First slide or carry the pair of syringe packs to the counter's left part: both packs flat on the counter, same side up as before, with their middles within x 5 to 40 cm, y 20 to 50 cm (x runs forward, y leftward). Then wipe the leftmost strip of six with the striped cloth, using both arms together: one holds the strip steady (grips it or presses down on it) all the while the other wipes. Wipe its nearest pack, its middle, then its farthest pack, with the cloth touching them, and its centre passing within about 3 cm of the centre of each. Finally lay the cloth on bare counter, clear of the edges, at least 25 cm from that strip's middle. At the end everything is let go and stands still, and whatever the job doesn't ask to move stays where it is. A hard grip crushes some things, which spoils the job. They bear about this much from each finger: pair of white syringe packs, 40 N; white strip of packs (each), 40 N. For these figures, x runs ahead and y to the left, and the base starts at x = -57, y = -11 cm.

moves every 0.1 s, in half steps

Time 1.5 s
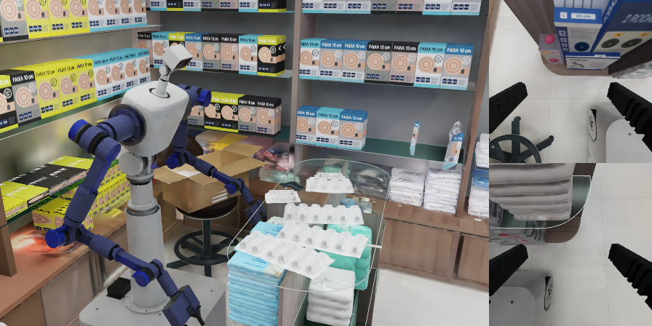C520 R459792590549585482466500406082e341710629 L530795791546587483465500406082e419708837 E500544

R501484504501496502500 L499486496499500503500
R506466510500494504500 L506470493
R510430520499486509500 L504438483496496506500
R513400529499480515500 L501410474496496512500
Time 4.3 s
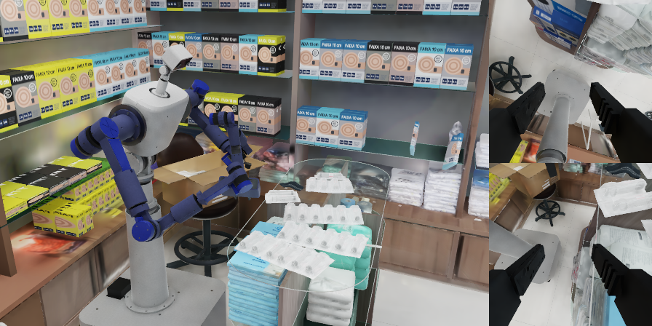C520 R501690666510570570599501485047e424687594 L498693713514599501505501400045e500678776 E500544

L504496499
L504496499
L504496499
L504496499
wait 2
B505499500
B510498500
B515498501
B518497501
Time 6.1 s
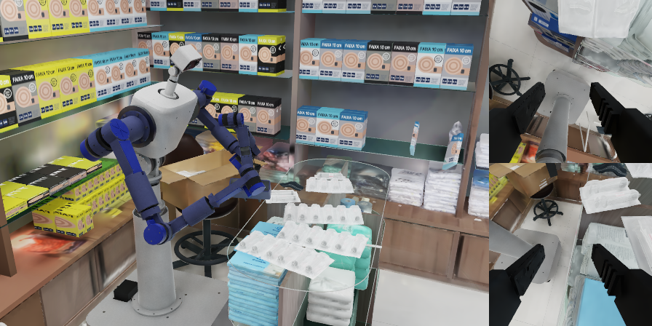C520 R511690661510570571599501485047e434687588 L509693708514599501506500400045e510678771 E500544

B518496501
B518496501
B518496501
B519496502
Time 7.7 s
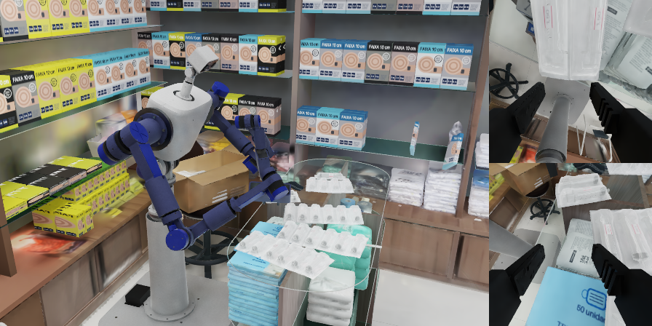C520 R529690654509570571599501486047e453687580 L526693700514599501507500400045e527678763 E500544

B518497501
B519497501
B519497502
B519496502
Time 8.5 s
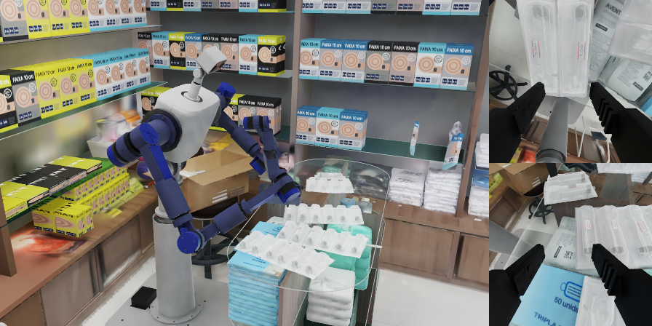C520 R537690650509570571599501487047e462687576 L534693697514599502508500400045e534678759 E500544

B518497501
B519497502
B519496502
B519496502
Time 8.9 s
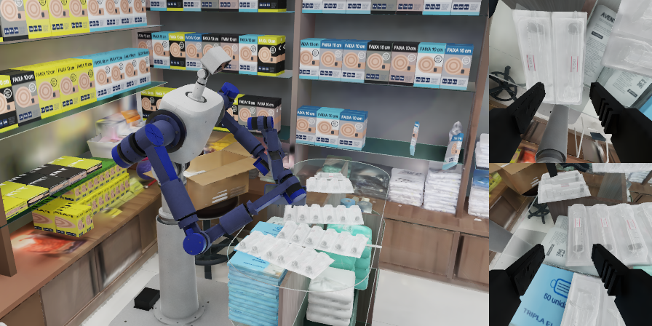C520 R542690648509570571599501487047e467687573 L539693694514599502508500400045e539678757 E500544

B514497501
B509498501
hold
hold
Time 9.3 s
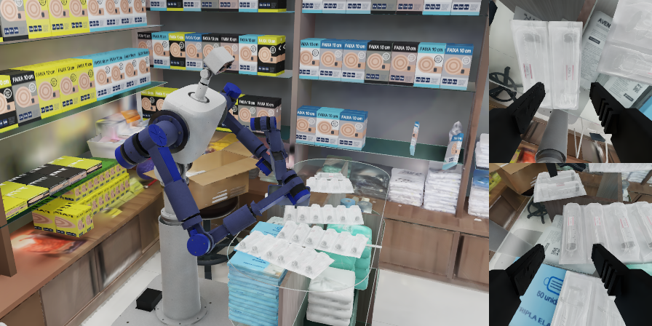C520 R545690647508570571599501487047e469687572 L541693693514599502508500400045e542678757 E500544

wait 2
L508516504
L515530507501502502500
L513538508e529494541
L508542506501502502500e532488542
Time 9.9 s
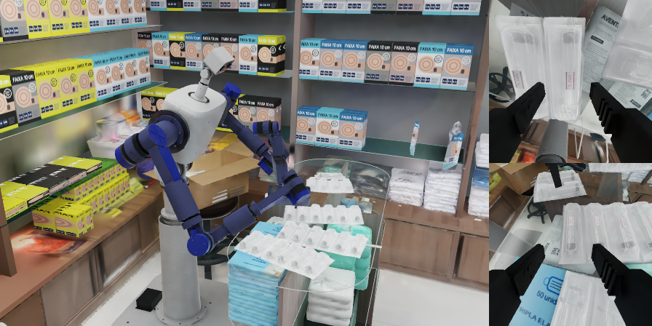C520 R545690647508570571599501487047e469687572 L543699694513599501507500400045e544678762 E500544

L508538504
L503534501
L501518502500500500493e512494515
L499504503500500500493e513490508
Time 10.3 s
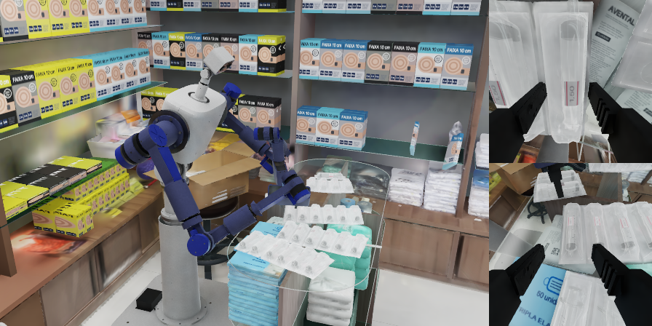C520 R545690647508570571599501487047e469687572 L544704694512599501506500400041e546678766 E500544

L503498501499500498486
L500500500500500500486
L500500500500500500486
L500500500500500500486
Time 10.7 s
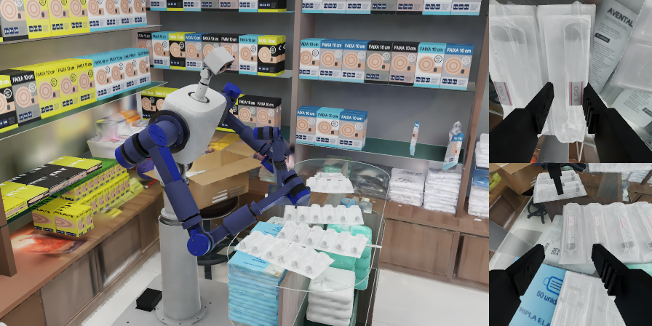C520 R545690647508570571599501487047e469687572 L544704694513599501506500400026e547677766 E500544

L500500500500500500486
L500500500500500500493
L500500500500500500493
L500500500500500500493
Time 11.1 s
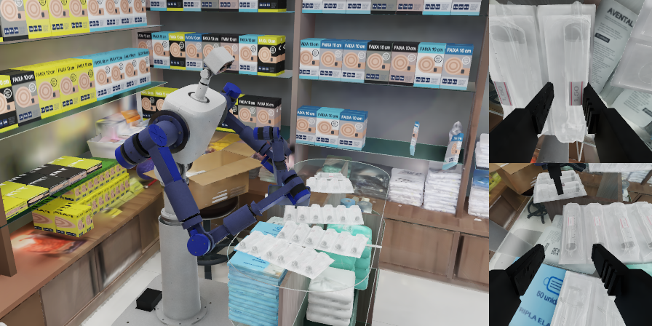C520 R545690647508570571599501487047e469687572 L544704694513599501506500400026e547677766 E500544

hold
hold
hold
L500484500
L500468500
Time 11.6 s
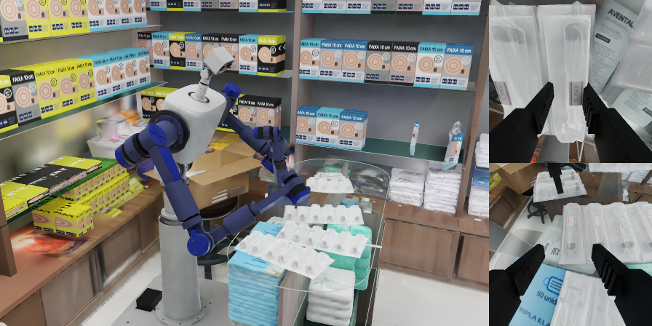C520 R545690647508570571599501487047e469687572 L544702695513599502506501400026e548676766 E500544

L504436505
L507410513e545432484
L526434550500502500490e558442537
L549466591501506497490
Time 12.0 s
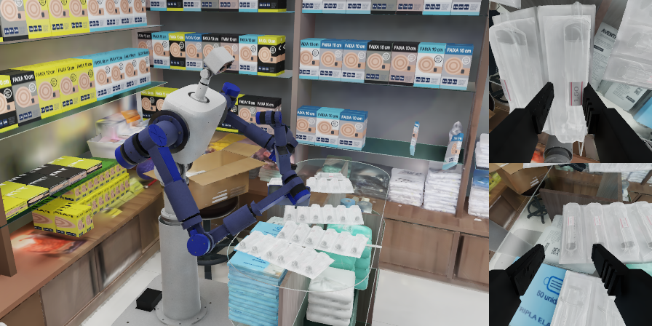C520 R545690647509570571599501487047e469687572 L547689702513599501505500400026e555667769 E500544

L557490614502504499490
L560498621500504500490e535488636
L561502625500504500490e532478650
L563498626499504498490
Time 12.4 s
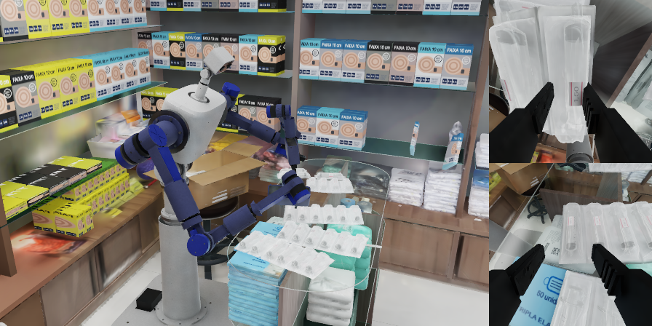C520 R545690647508570571599501487047e469687572 L560688727513599501500501400026e561665796 E500544

L563500624500504500490
L560502623500504500490
L559502626500504500490e481464651
L559502626e470456650
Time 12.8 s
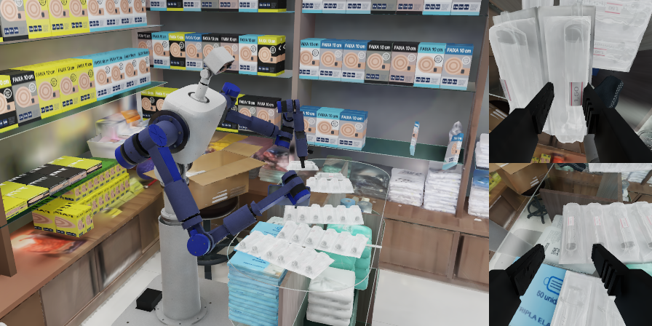C520 R545690647508570571599501487047e469687572 L572688752513599500496500400026e557662825 E500544

L562498627502502499490
L561500625500504500490
L554508610500502500490
L544514595500502500490
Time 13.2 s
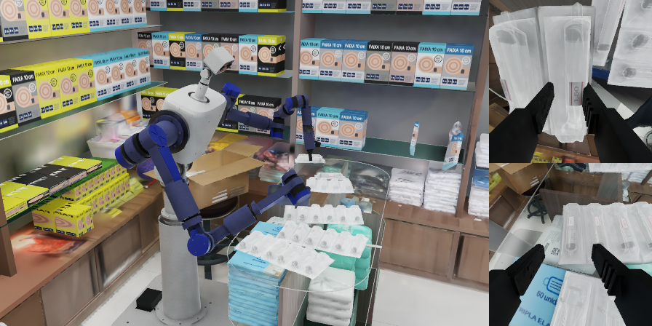C520 R545690647508570571599501488047e470687572 L584689776513599499492500400026e548657848 E500544

L524536557
L512556528
L503558508
L499552504
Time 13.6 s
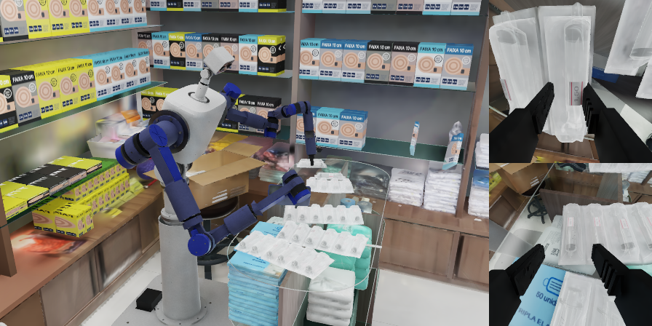C520 R545690647508570571599501488047e470687572 L586697782513599499492500400026e541658854 E500544

L498542501
L498532501
L500516500500500500519
L500506500500500500519
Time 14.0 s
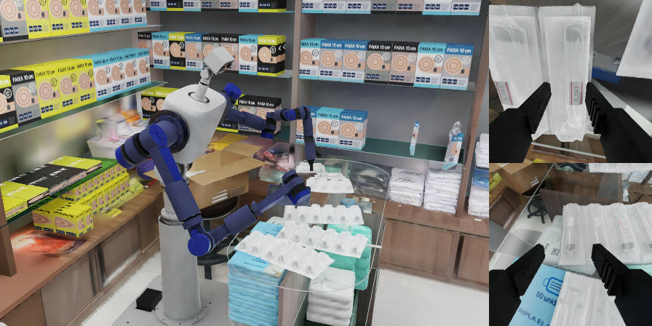C520 R545690647508570571599501488047e470687572 L586704782513599499492500400038e539660855 E500544

L500500500500500500511
hold
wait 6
L500484500
L500468500
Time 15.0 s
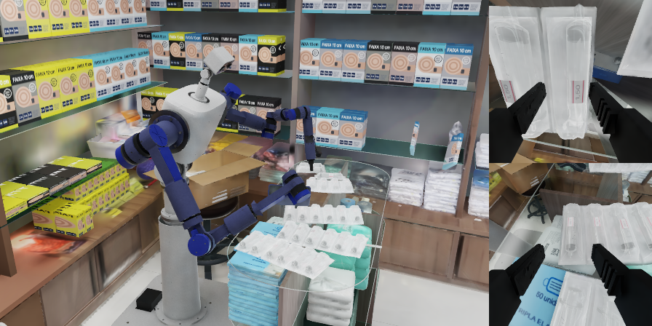C520 R545690647508570571599501488047e470687572 L586702782512599499492500400044e540659855 E500544

L497442491
L492420484
L472440444501508508517
L453468408503516514517
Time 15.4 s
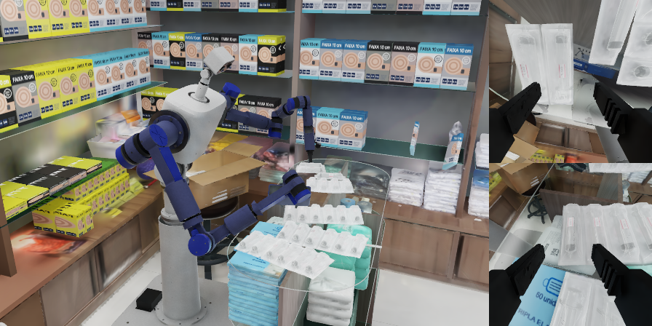C520 R545690647508570571599501488047e470687572 L582690775509600500489501401057e548658846 E500544

L444486386501520516523
L440494381502520518516
L439502379501520510508
L439504379501518502500
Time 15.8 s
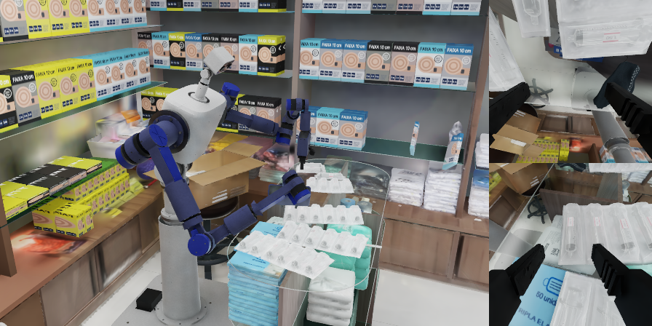C520 R545690647508570571599501488047e470687572 L569689750499600500476500403077e559659824 E500544

L442504389500516500500e535490405
L445502396500516500500e529482412
L462500428500512500500
L476500455500508500500
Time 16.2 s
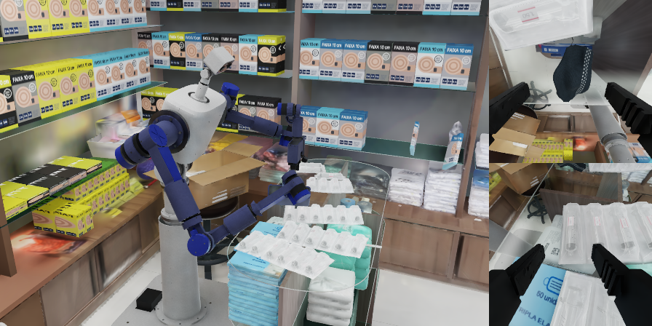C520 R545690647508570571599501487047e470687572 L559690732499600501466500406077e564658808 E500544

L492502482
L498500494e504492501
Le504492505
hold
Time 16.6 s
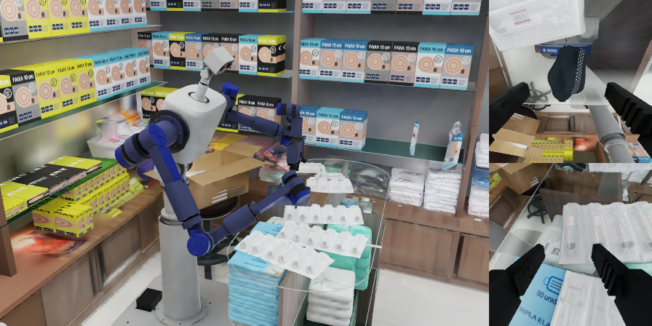C520 R545690647508570571599501487047e469687572 L559690730499600501465500406077e565657806 E500544

hold
hold
R503510508502500499500 L506512498
R506518517506500500500 L511526496
R507530527510502499500 L516542497
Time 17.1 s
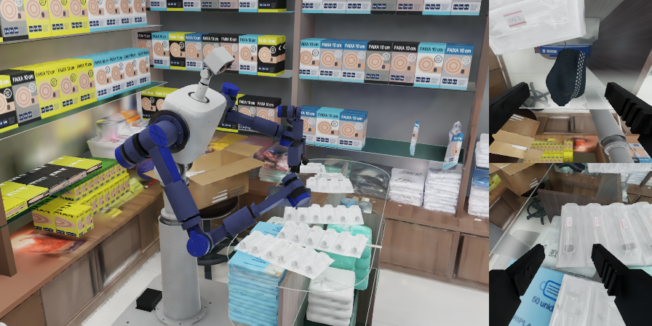C520 R546693649510568573599500487047e468688573 L560693729499600501465500406077e564658807 E500544

R509538531512502498500 L520552495
R505540520508502499500 L512548498
R500538506 L504540501
R500532500 L501532502
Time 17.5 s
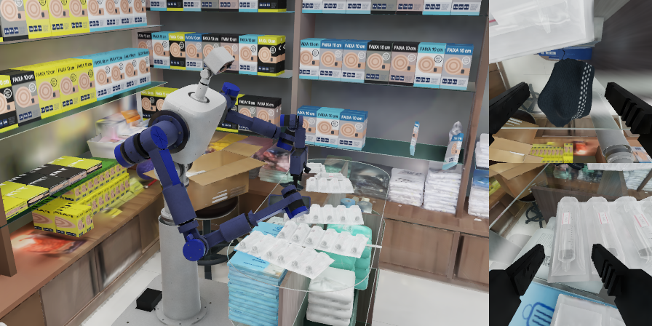C520 R547700652511564576599500486047e464693576 L563702729499600501466500406077e562661809 E500544

R500526500 L500528500
R501514502500500500493 L500516500500502500460
R501504502500500500493 L498504501500502500460
R500500500500500500486 L500500500500500500460
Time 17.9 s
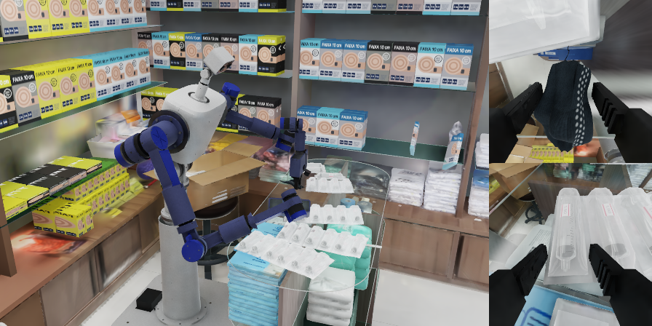C520 R547703652511564576599500486039e463693576 L563705729499600501465500406042e562663810 E500544

R500500500500500500486 L500500500500500500460
R500500500500500500486 L500500500500500500464
R500500500500500500486 L500500500500500500478
R500500500500500500486 L500500500500500500481
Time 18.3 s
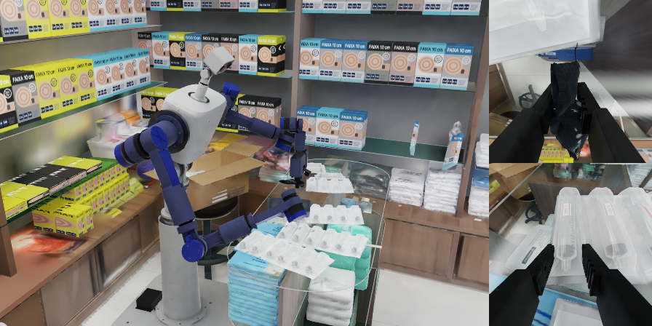C520 R547703652511564576599500486026e463693576 L563705729500600501465500406019e562663810 E500544

R500500500500500500487 L500500500500500500481
R500502500500500500493 L500500500500500500481
R500500500500500500493
R500500500500500500493
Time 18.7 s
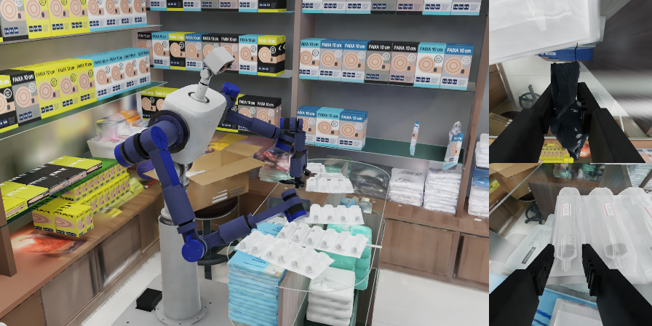C520 R547703652511564576599500486026e463693576 L563705729500600501465500406019e562662810 E500544

hold
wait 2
L500486500
L501470502
L501436496
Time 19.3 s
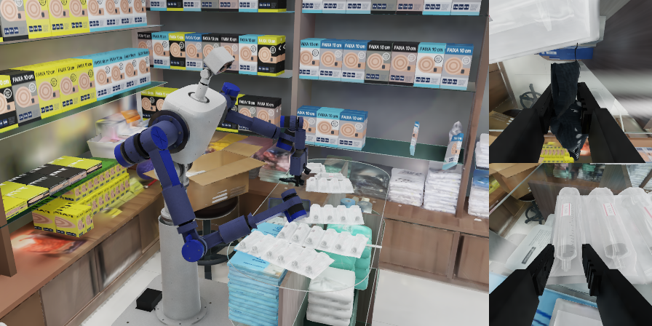C520 R547703652511564576599500486026e463693576 L563703729499600501465501406019e562661809 E500544

L499410490
L493430445490498489490
L488460405480496479490
L480482382477496476490
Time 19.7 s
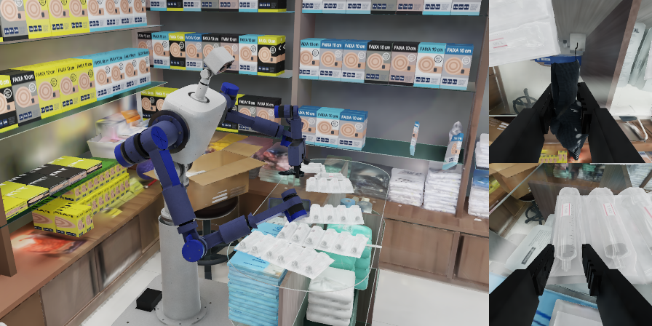C520 R547703652511564576599500486026e463693576 L561689716509599492468495405019e566656798 E500544

L479490372476496474490
L477494368474496475490
L477494366474496475490e478522406
L477494366476496474490e472524402
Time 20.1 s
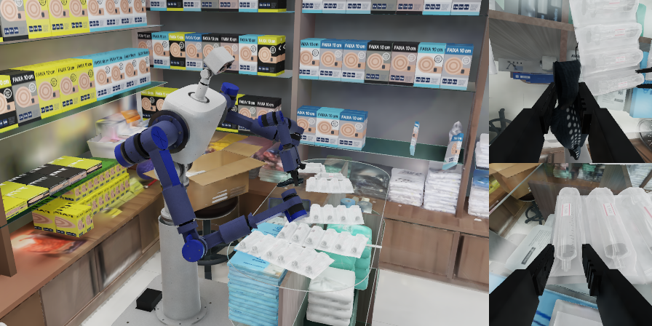C520 R547703652511564576599500486026e463693576 L557687688528593475470484406019e563658780 E500544

L475494367476496474490
L479494378477496476490
L480494388479496478490
L486496422487496486490
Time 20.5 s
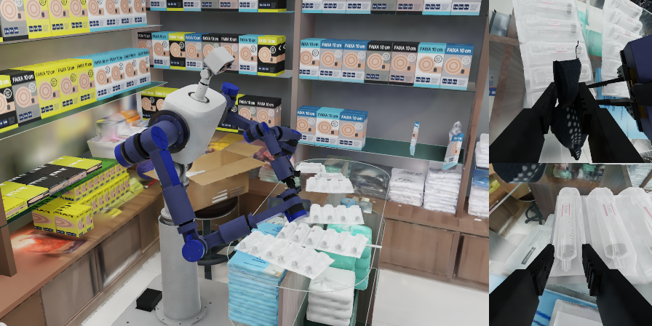C520 R547703652511564576599500486026e463693576 L553686664543582463469474408019e558659764 E500544

L489496451490498491490e477512466
L497498478496500495490e486514484
L496500495
hold
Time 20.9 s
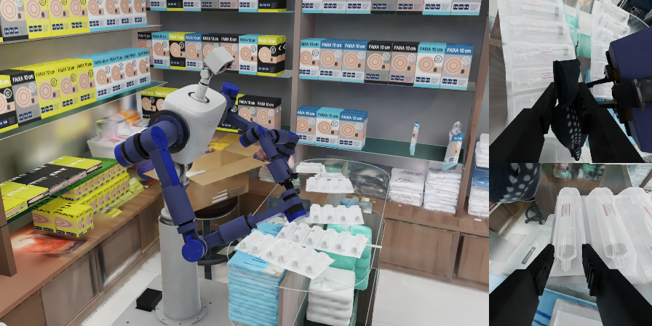C520 R547703652511564576599500486026e463693576 L552686659546579460469473409019e556661760 E500544

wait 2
L500516500
L500532500
L502544499
L504550501
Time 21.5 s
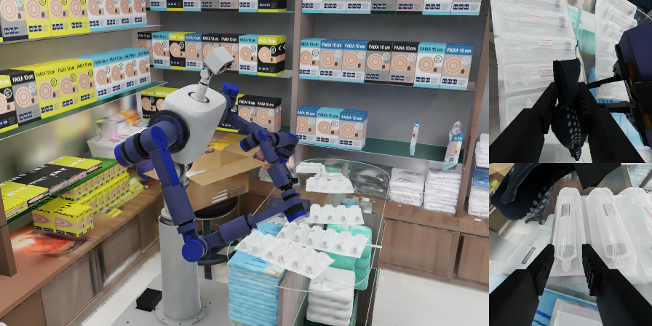C520 R547703652511564576599500486026e463693576 L552692659546579460469473409019e555663762 E500544

L528534496
L549516494
L561506493e503506516
L566500494e503504514
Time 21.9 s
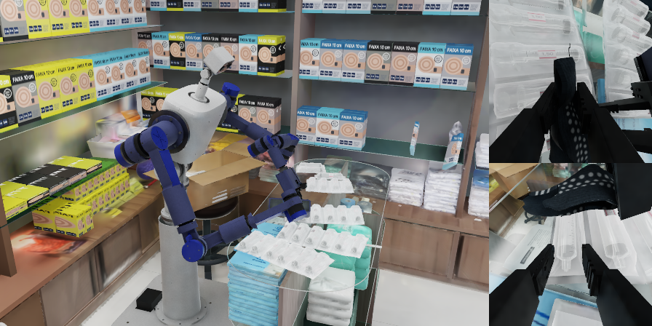C520 R547703652511565576599500486026e463693576 L562696657546579460468473409018e556664765 E500544

L566500494
L565500492
L567500491
L567500491
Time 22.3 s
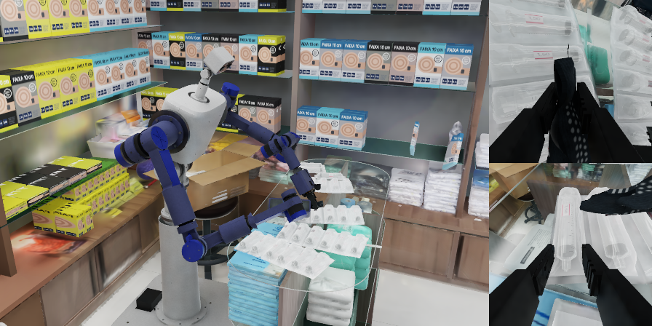C520 R547703652511565576599500486026e463693576 L576697656546580461469473409018e558663767 E500544

L568498493
L566498494e503498501
L566498494e499500498
L563500493
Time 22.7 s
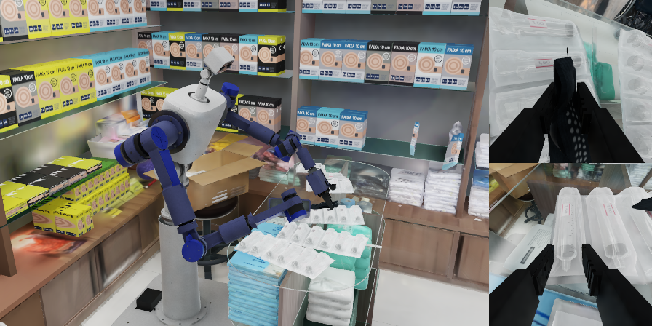C520 R547703652511565576599500486026e463693576 L590697655546580461469473409018e559661768 E500544

L564500495
L566500496
L566500496
L566498496
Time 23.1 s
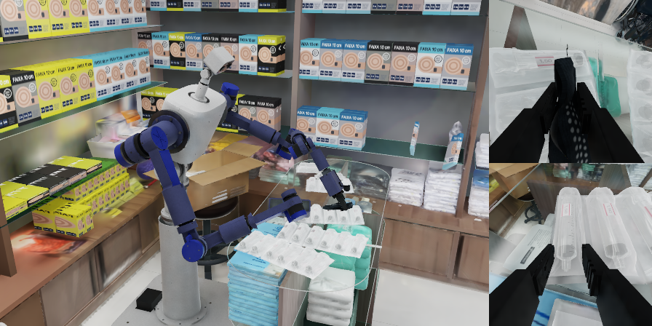C520 R547703652511565576599500486026e463693576 L604697654546580461469473409018e560658767 E500544

L564498497
L564498497e499492485
L566498496e496494482
L564500495
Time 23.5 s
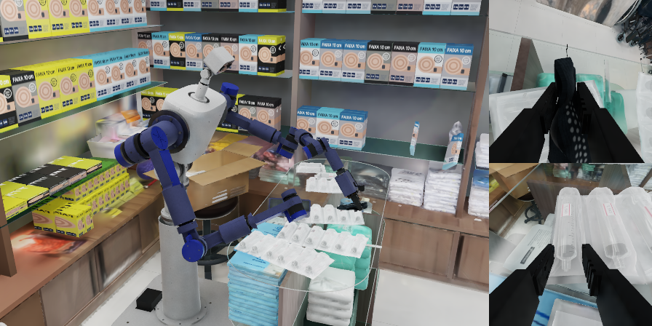C520 R547703652511565576599500486026e463693576 L618697653546580461469473409018e560655764 E500544

L554500496
L544498497
L523498498
L506498498
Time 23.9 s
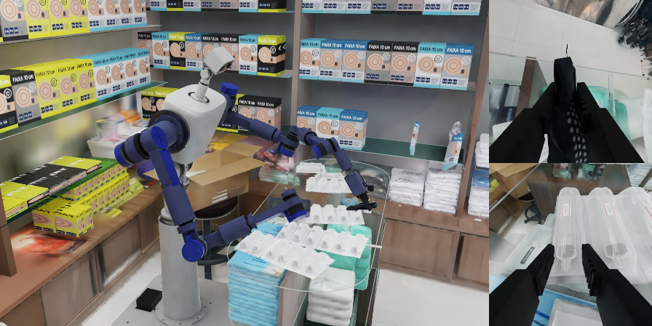C520 R547703652511565576599500486026e463693576 L625697653546580461469473409018e561653762 E500544

hold
hold
hold
hold
L500484500
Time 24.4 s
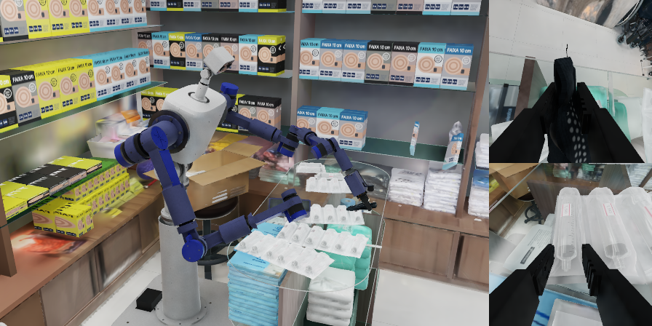C520 R547703652511565576599500486026e463693576 L625696652546580461469473409018e561652762 E500544

L500466500
L503442516503504501490
L505426532504510501490
L515454579513524502490
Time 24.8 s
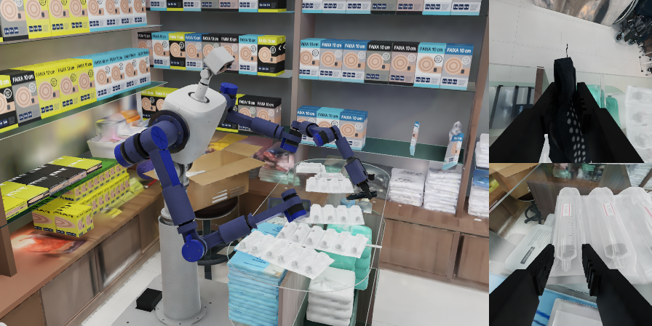C520 R547703652511565576599500486026e463693576 L625685657543581460462476411018e564648766 E500544

L523488619522538503490
R500500500500500500520 L529504638525540506490
R500500500500500500520 L525506637525542506490e515502578
R500500500500500500511 L526504639525542504490e510504571
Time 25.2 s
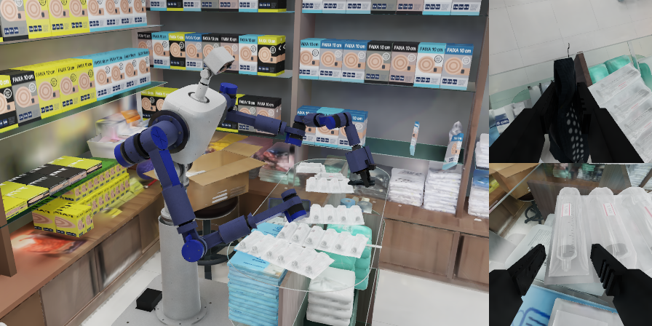C520 R547703652511564576599500486045e463693576 L630684685528589465435491424018e569645783 E500544

L524508640525540504490
R500482500 L524506640525540506490
R500462500 L525504638525540506490
R498436484 L525504638525542504490
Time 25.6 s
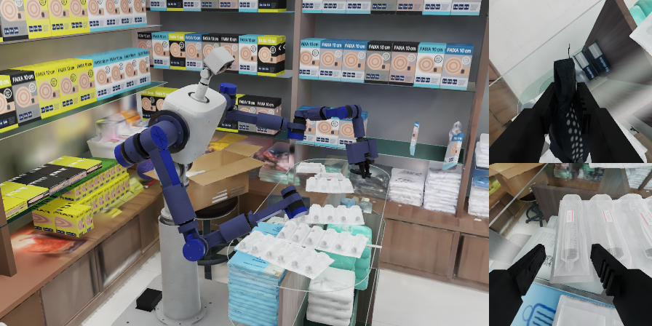C520 R546700652510565575599500486045e464693576 L634686710516595474417500445018e571643794 E500544

R496418465 L526504639525542504490
R497436461 L526504639525540504490e502488535
R497458467 L525504638525540504490e500492532
R498480482 L523510632525540504490
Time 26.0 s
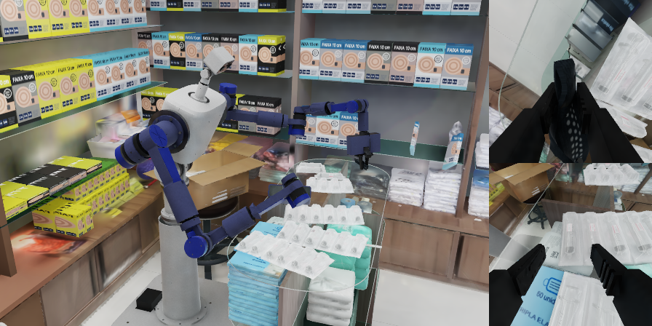C520 R545687645510565576599500487045e468688572 L640688743507599490402504480018e571640803 E500544

R501494496 L522512628525540506490
L515530586516524503490
L508550546507508502490
L502562516
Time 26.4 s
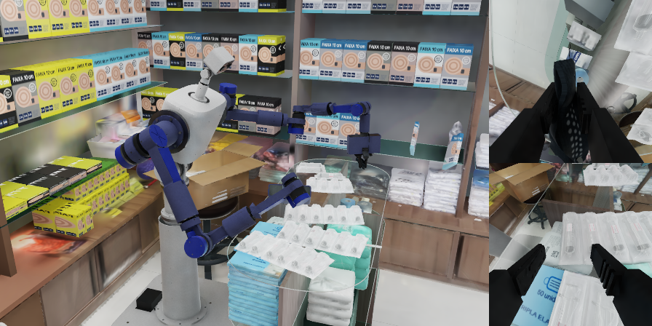C520 R545686645510565576599500487045e468688571 L643695759504600499400504496018e570640808 E500544

L501562497
L502548489
L502534482
L502516489500500500540
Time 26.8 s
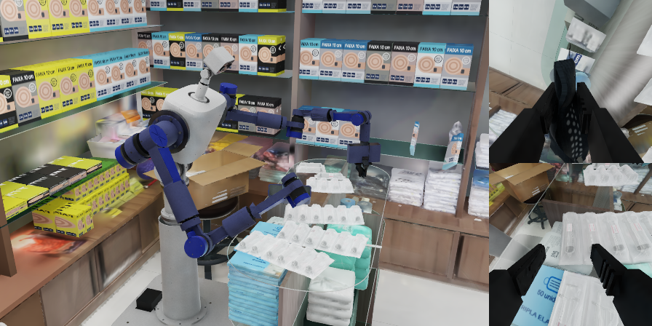C520 R545686645510565576599500487045e468688571 L643704757503600500400503495022e570644806 E500544

L501504496500500500540
L500500500500500500540
L500500500500500500529
L500502500500500500512
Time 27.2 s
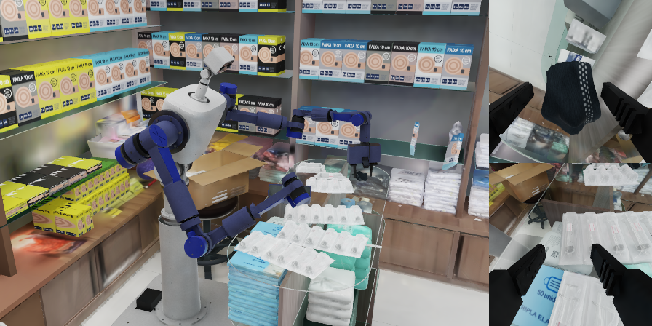C520 R545686645510565576599500487045e468688571 L643704756503600499400503496070e570644805 E500544

hold
hold
hold
hold
